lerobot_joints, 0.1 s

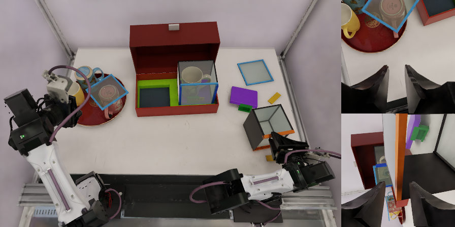R joints -76 34 14 -26 -71 41, 188 -371 146, 97 1 -23, -23 -8 -97, 38. L joints 32 52 75 -65 36 29, 212 337 307, 80 -21 -57, -26 -97 -1, 26. Camera -174 9 981, 49 2 -87, 1 -100 -1
{"right_j1.pos": -76.2, "right_j2.pos": 34.3, "right_j3.pos": 13.8, "right_j4.pos": -26.3, "right_j5.pos": -70.9, "right_j6.pos": 40.6, "right_grip.pos": 44, "left_j1.pos": 31.8, "left_j2.pos": 51.6, "left_j3.pos": 75.0, "left_j4.pos": -64.8, "left_j5.pos": 36.1, "left_j6.pos": 29.3, "left_grip.pos": 30}

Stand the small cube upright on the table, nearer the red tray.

{"right_j1.pos": -70.2, "right_j2.pos": 38.7, "right_j3.pos": 12.2, "right_j4.pos": -13.7, "right_j5.pos": -68.6, "right_j6.pos": 48.4, "right_grip.pos": 44, "left_j1.pos": 31.8, "left_j2.pos": 51.6, "left_j3.pos": 75.0, "left_j4.pos": -64.8, "left_j5.pos": 36.1, "left_j6.pos": 29.3, "left_grip.pos": 30}
